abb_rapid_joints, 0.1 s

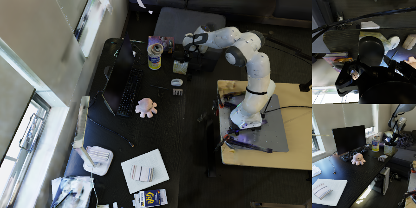R joints -37 26 -13 -118 45 151 -79, 429 -469 146, 34 -1 -94, 9 100 2, 88. Camera 558 627 1514, 4 -44 -90, -100 -6 -1
MoveAbsJ [-37.4,25.9,-12.5,-118.5,44.9,150.6,-79.5], vmax, fine, tool0;
g_MoveTo 88.0;

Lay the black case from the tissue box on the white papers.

MoveAbsJ [-37.6,27.1,-12.2,-117.4,44.9,151.7,-80.1], vmax, fine, tool0;
g_MoveTo 88.4;
